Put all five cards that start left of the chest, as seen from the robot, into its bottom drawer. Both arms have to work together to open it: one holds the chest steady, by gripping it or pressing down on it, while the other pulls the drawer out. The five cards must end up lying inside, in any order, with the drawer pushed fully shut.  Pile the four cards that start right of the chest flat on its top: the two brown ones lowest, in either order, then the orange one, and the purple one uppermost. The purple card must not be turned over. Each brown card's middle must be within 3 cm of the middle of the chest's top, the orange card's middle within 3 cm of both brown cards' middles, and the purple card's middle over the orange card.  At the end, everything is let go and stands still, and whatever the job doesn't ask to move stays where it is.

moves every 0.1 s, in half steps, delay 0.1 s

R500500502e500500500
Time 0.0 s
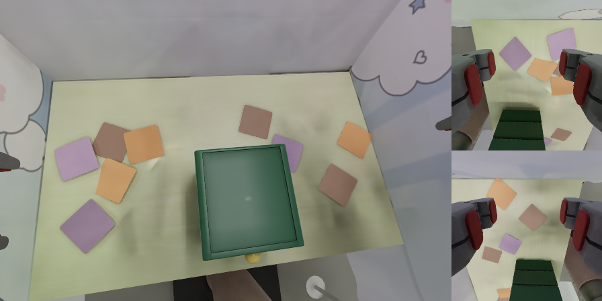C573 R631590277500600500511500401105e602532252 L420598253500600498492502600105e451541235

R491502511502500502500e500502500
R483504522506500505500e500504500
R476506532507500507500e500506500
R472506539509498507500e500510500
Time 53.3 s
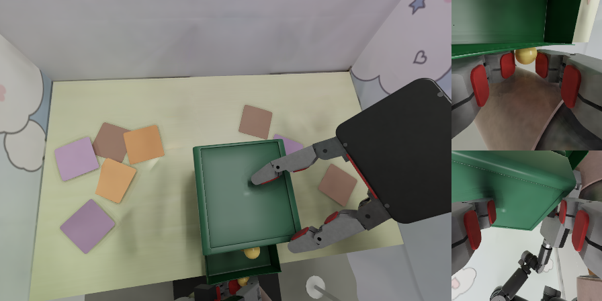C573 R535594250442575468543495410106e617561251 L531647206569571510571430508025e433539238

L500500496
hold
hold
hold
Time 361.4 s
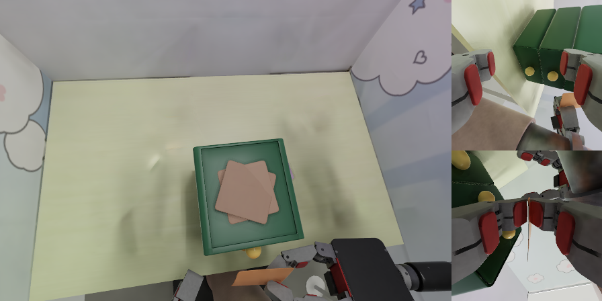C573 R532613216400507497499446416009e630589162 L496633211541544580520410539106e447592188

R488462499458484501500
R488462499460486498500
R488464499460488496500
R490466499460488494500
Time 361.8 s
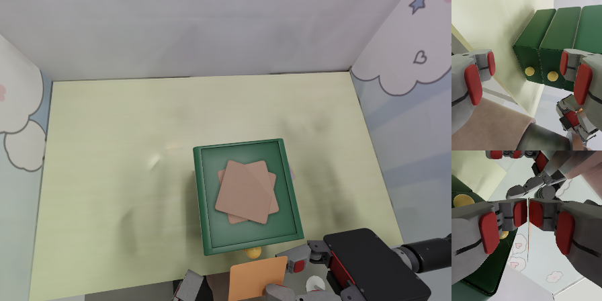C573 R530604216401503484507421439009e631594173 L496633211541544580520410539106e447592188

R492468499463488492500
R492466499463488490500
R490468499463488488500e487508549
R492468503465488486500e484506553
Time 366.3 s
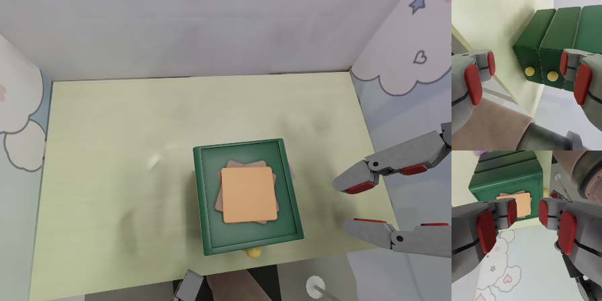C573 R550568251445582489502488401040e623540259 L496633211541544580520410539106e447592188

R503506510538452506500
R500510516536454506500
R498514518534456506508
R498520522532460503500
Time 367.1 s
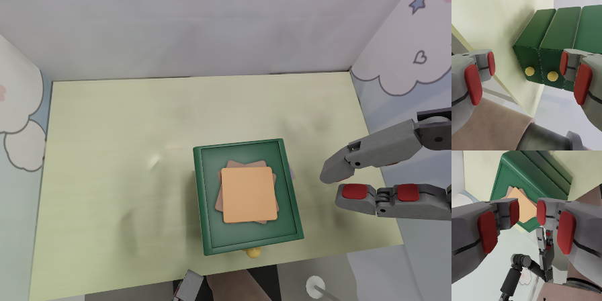C573 R550576261444583496561538430033e621548257 L496633211541544580520410539106e447592188

R517584564479544494508
R520574555471554493500
R520564540464558494500
R515556532464556496500
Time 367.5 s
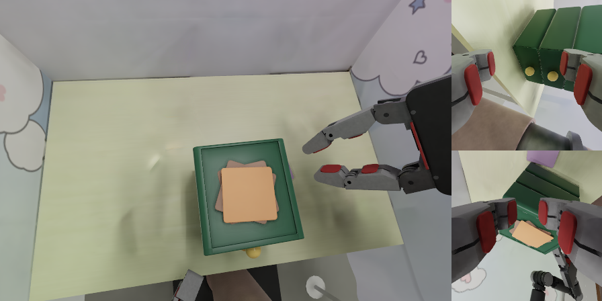C573 R554591273446584501537524410039e624559253 L496633211541544580520410539106e447592188

R515552530464556496500
R513550526464556498506
R512550521462554498507
R510552521462554500500
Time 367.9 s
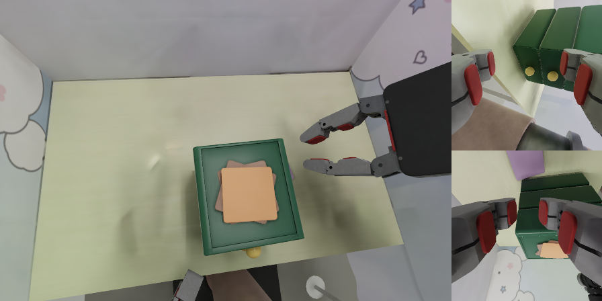C573 R557603280449586500494497400042e624564250 L496633211541544580520410539106e447592188

R508550519462554502500
R506552515459554504500
R504552515461554506500
R503558510461552508505
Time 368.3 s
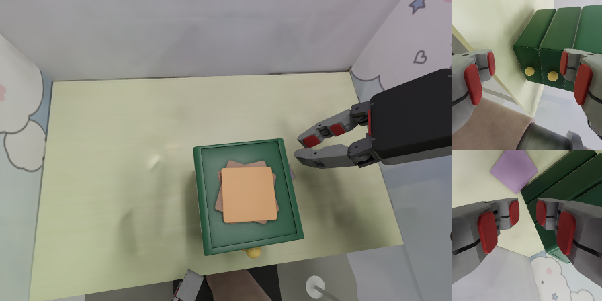C573 R559614284446584496455468417034e624569247 L496633211541544580520410539106e447592188

R499560508459552510506
R496566504457552509500
R494572501457550511500
R486582496459542510500
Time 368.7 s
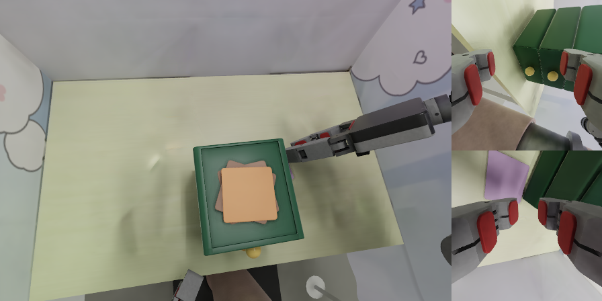C573 R558627286438578494432442455036e624575241 L496633211541544580520410539106e447592188

R483588494461536506505e488512483
R485564492474520501507e487500495
R489540493484506498506
R494520495492502499500
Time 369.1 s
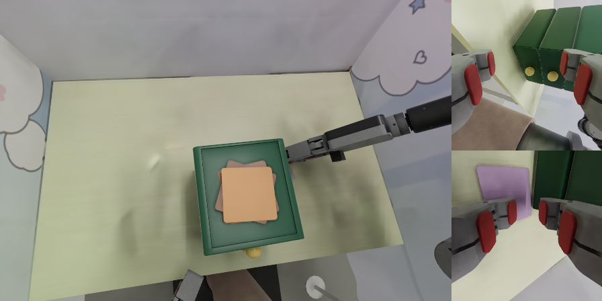C573 R555643285434574489427433486041e622578237 L496633211541544580520410539106e447592188

R500504500
hold
R500502500500500500507
R500502500500500500506
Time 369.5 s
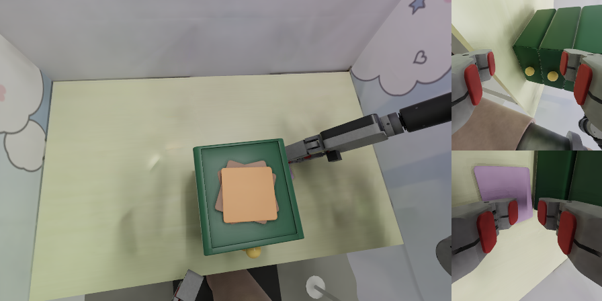C573 R554645285434574488427433488040e622578238 L496633211541544580520410539106e447592188

hold
hold
hold
R500500500500500500505
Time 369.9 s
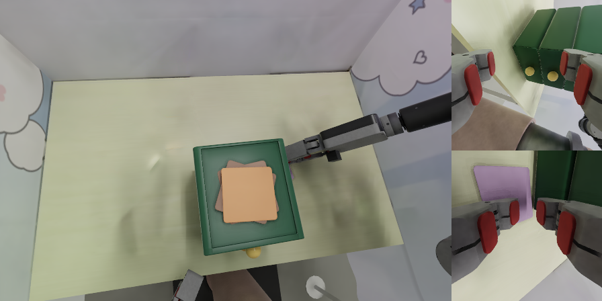C573 R554645285434574488427433488033e622578238 L496633211541544580520410539106e447592188

R500500500500500500509
hold
hold
hold
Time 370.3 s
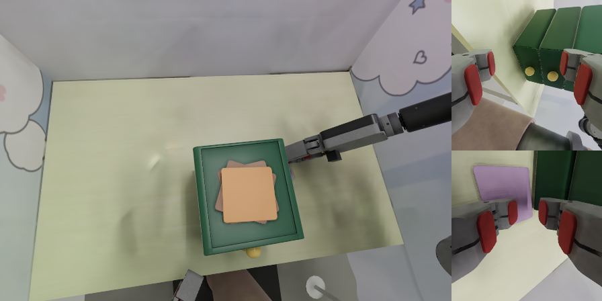C573 R554645285434574488427433488038e622578238 L496633211541544580520410539106e447592188

hold
R500500500500500500507
R500500500500500500505
hold
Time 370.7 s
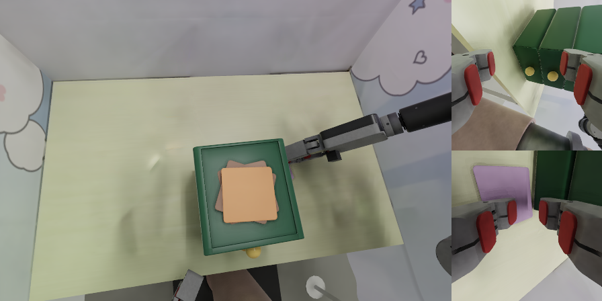C573 R554645285434574488427433488042e622578238 L496633211541544580520410539106e447592188

hold
hold
hold
R500500500500500500507
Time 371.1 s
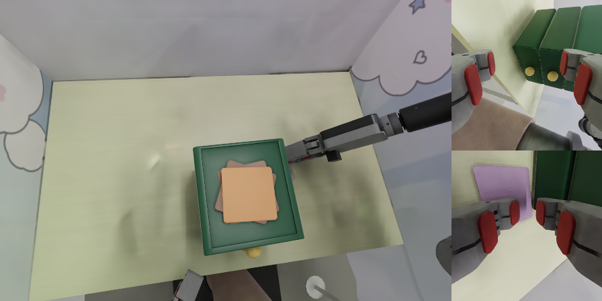C573 R554645285434574488427433488034e622578238 L496633211541544580520410539106e447592188

R500500500500500500507
hold
hold
hold
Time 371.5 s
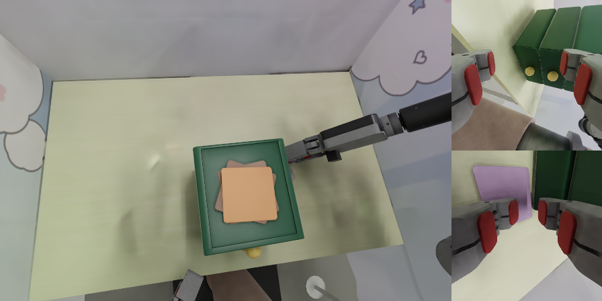C573 R554645285434574488427433488036e622578238 L496633211541544580520410539106e447592188

R500500500500500500505
R500500500500500500506
R500500498500500500506
hold
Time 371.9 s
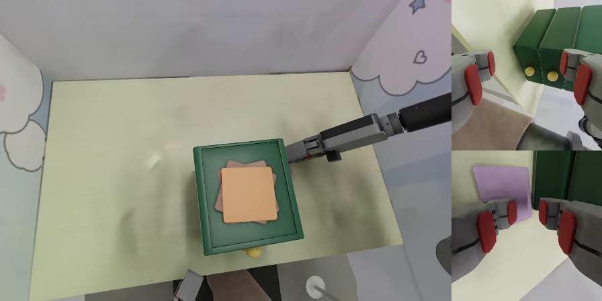C573 R554644285434574488427433488041e622578238 L496633211541544580520410539106e447592188

hold
hold
R500500500500500500508
R500500500500500500505
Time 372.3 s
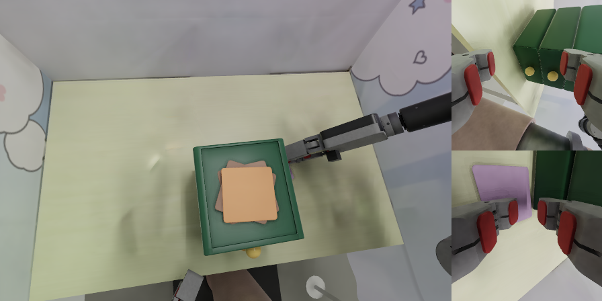C573 R554644285434574488427433488040e622578238 L496633211541544580520410539106e447592188

hold
hold
hold
hold
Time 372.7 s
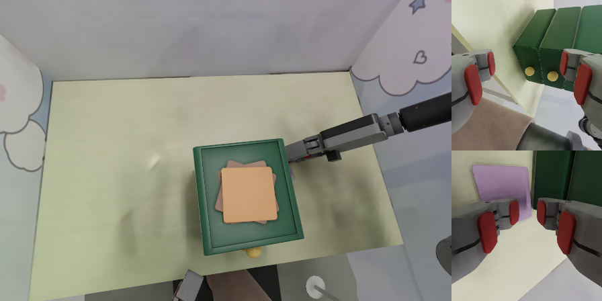C573 R554644285434574488427433488033e622578238 L496633211541544580520410539106e447592188

R500500500500500500507
R500500500500500500507
hold
hold
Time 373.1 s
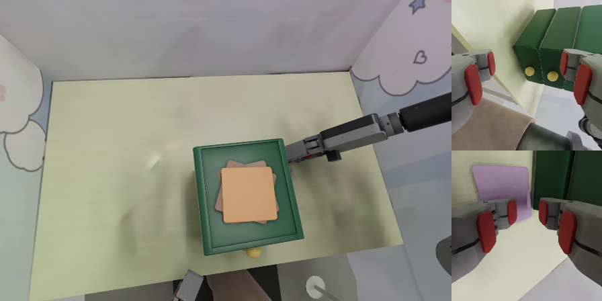C573 R554644285434574488427433488040e622578238 L496633211541544580520410539106e447592188

hold
R500500500500500500505
R500500500500500500506
hold
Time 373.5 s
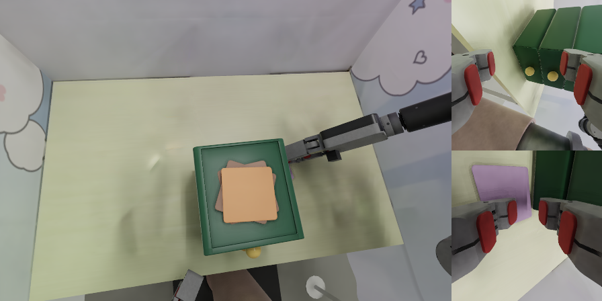C573 R554644285434574488427433488041e622578238 L496633211541544580520410539106e447592188

hold
hold
R500500500500500500505
R500500500500500500507
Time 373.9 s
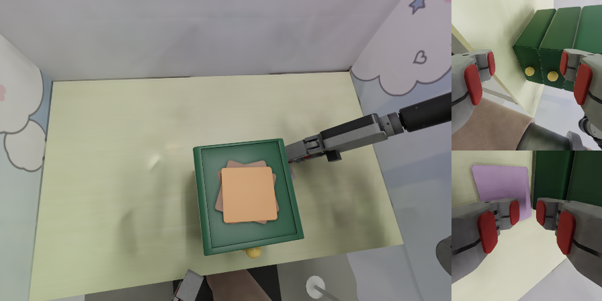C573 R554644285434574488427433488036e622578238 L496633211541544580520410539106e447592188

R500500500500500500505
hold
hold
hold
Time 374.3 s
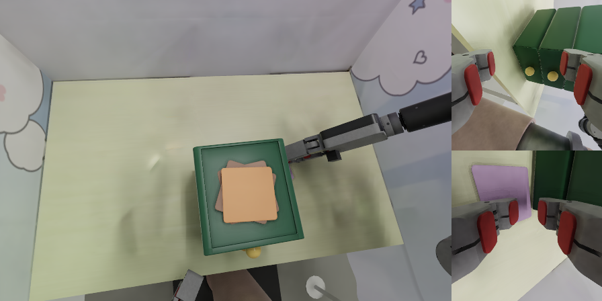C573 R554644285434574488427433488035e622578238 L496633211541544580520410539106e447592188

R500500500500500500506
R500500500500500500507
hold
hold
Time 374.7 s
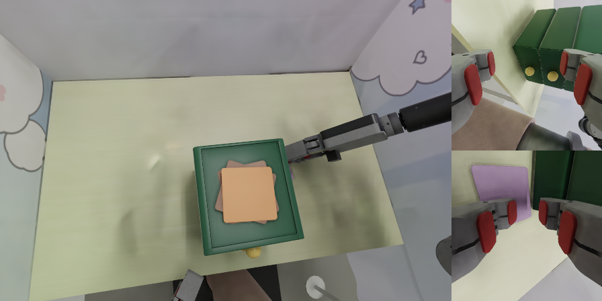C573 R554644285434574488427432488041e622578238 L496633211541544580520410539106e447592188

hold
hold
hold
R500500500500500500508
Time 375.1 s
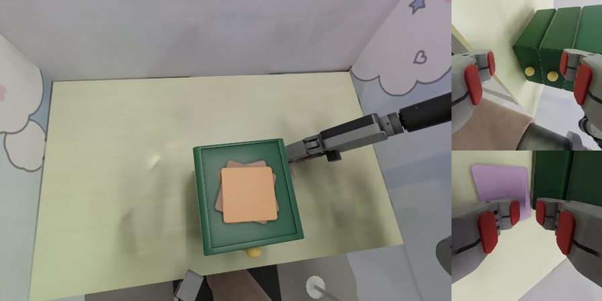C573 R554644285434574488427432488035e622578238 L496633211541544580520410539106e447592188

R500500500500500500506
hold
hold
hold
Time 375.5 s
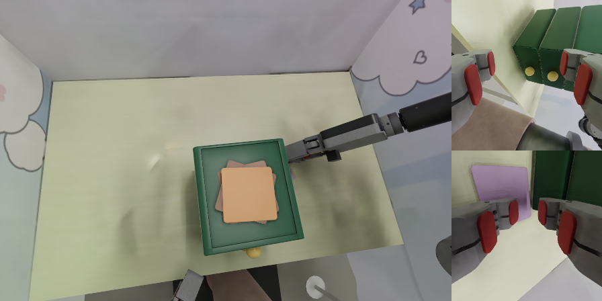C573 R554644285434574488427432488035e622578238 L496633211541544580520410539106e447592188

R500500500500500500505
R500500500500498500507
R500500500500500500505
hold
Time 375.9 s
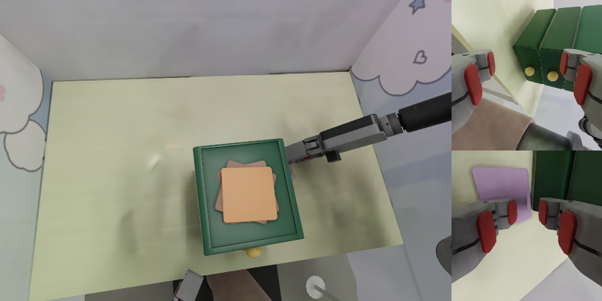C573 R554644284434574488427432488041e622577238 L496633211541544580520410539106e447592188

hold
hold
R500498500500500500508
R500500500500500500506
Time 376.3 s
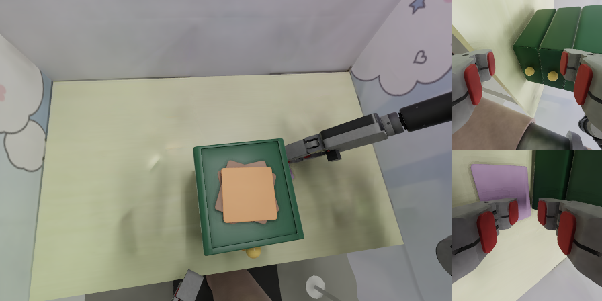C573 R554644285433574488427432488039e622577238 L496633211541544580520410539106e447592188

R500502502
R500504502
R498504500
R498504500502498500505
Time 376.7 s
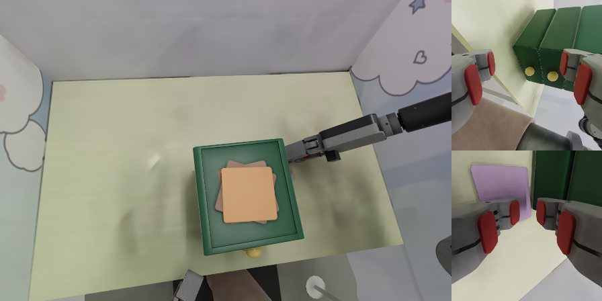C573 R553645285433574488427432488033e622577238 L496633211541544580520410539106e447592188

R500504502502498500507
R500504502
hold
R500504500
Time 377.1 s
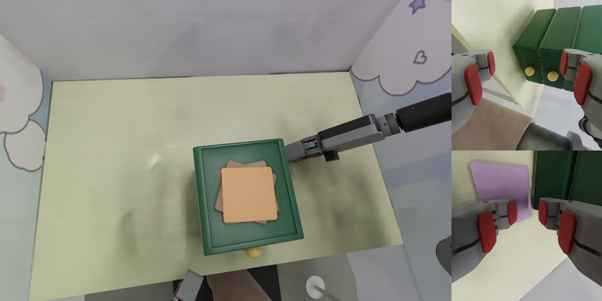C573 R553645285433574488428432487039e622577238 L496633211541544580520410539106e447592188

R500504500
R500504500500500498506
R500506500500500498508
R500504500
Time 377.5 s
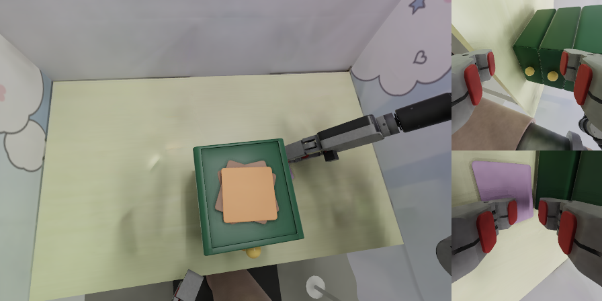C573 R553646285434574488427433487041e622577238 L496633211541544580520410539106e447592188

R500504500
R500504500
R500504500
R500504498500500500505
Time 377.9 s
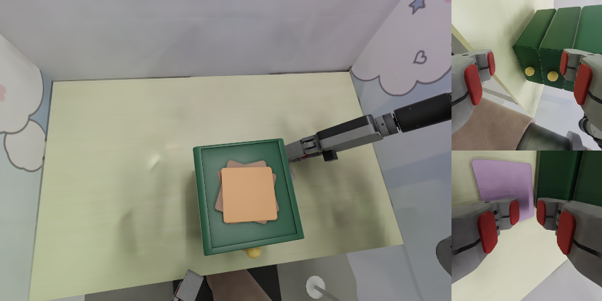C573 R553647286434574489427433487034e622577238 L496633211541544580520410539106e447592188

R500504498500500500506
R500504500500500500505
R500504500
R500504500
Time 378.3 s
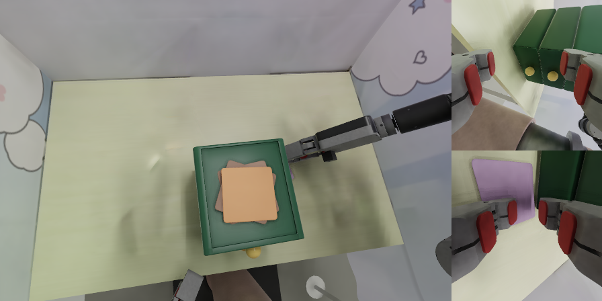C573 R553648285434574489427433487038e622578238 L496633211541544580520410539106e447592188

R500504500
R500504500500500500507
R500504500500500500506
R500504500
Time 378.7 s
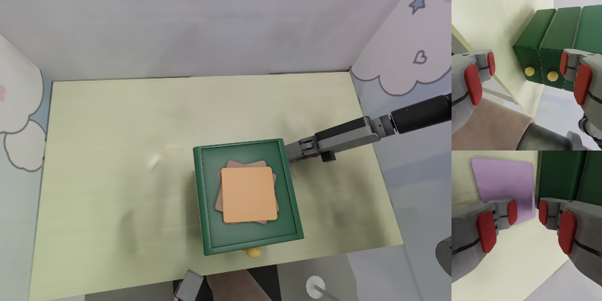C573 R553648285434574489427433487041e622578238 L496633211541544580520410539106e447592188

R500504500
R500504500
R500506500
R502504498
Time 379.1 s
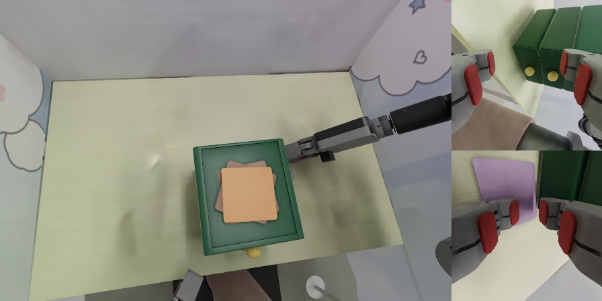C573 R553649286434574489427433487038e623578238 L496633211541544580520410539106e447592188

R502504498
R500500500
R500500500
R498500500
R500496500
R502496500
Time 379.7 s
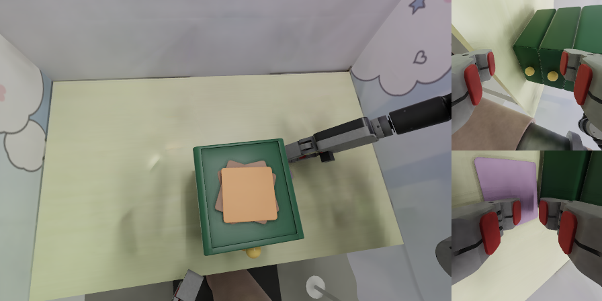C573 R553649286434574489427433487038e623578238 L496633211541544580520410539106e447592188

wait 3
R500502500
R500506500
R508504497500504500500
R517502496500508498500
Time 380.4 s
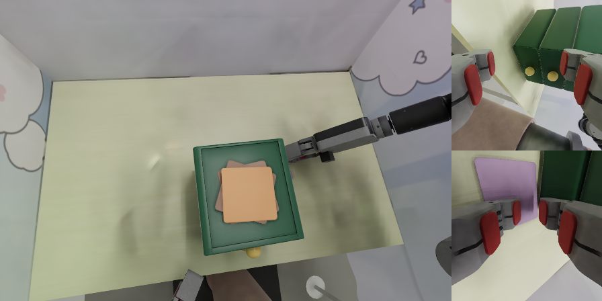C573 R553649285434574489427433487038e623578237 L496633211541544580520410539106e447592188

R529502489501510494500
R538502482501512494500
R538500466503500494500
R538500448501488492500
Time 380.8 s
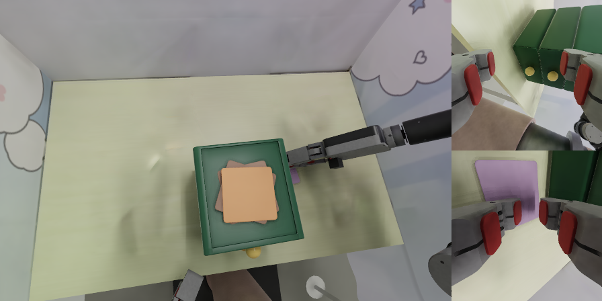C573 R560650282436577494424436491038e623583231 L496633211541544580520410539106e447592188

R529502441501476494500
R517502435500468498500
R513500435500470502500
R513498435500472502500
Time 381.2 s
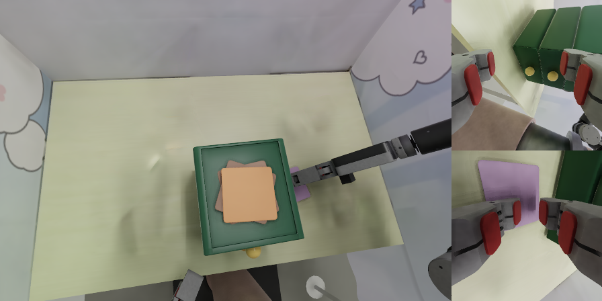C573 R565650269440578482425438477038e625585229 L496633211541544580520410539106e447592188

R514498431498476502500
R512500431498478504500
R510500431497482506500
R510498431497486506500
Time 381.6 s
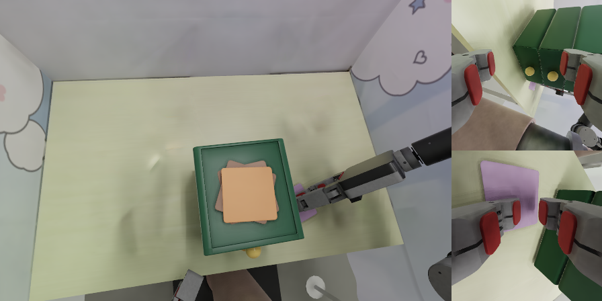C573 R568649253443577470432436464038e626587226 L496633211541544580520410539106e447592188

R504500430497490506500
R498500429497492506500
R487500430495494506500
R477498433495494508500e475514455
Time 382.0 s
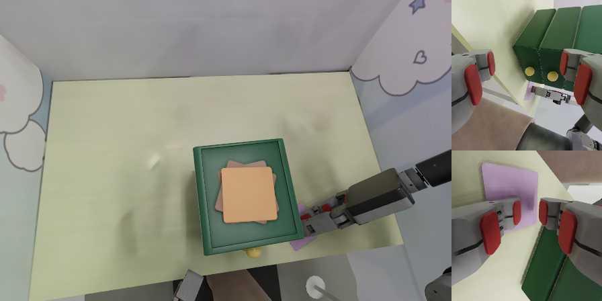C573 R569649238443574465438433461038e626591218 L496633211541544580520410539106e447592188

R470498440495496508500e473512457
R461498448495498508500
R470500463497500506500
R479500474
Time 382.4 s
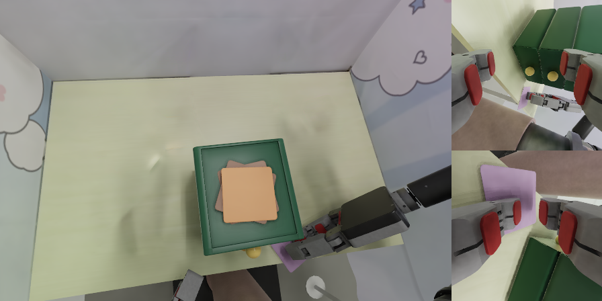C573 R563649226440570460442428461038e621593210 L496633211541544580520410539106e447592188

R489500487
R496498498
hold
hold
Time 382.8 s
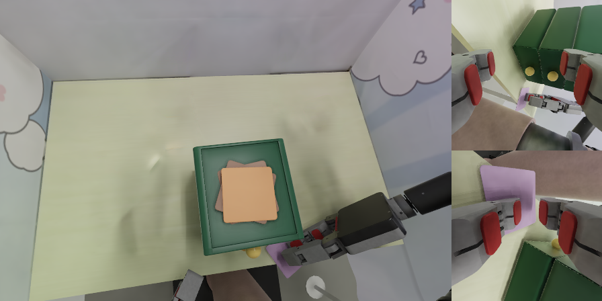C573 R561649224439569461443428462038e620594207 L496633211541544580520410539106e447592188

R498502496
R499504492
R499504488
R498502486
R499500488
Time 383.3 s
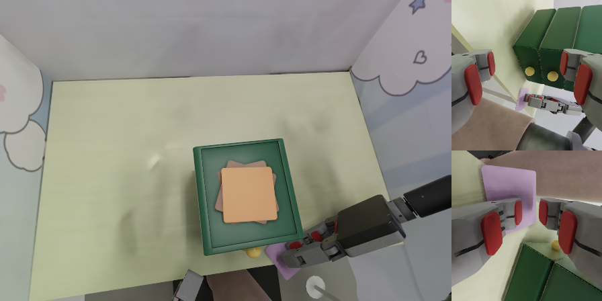C573 R560649222439569461443428462037e620594205 L496633211541544580520410539106e447592188

R499500492e513504493
R498498496e512502497
R502496498
R502484500
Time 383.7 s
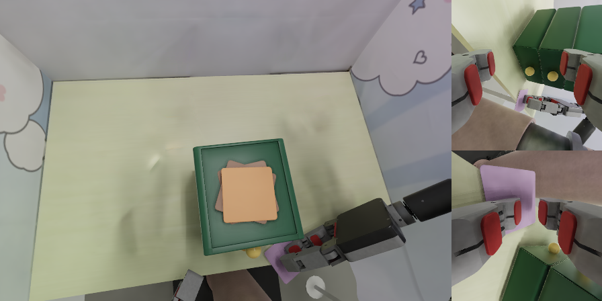C573 R560649220439569460443427462038e620595204 L496633211541544580520410539106e447592188

R500472500
R488478497495510508500
R479486494491520513500
R460488484488524521500
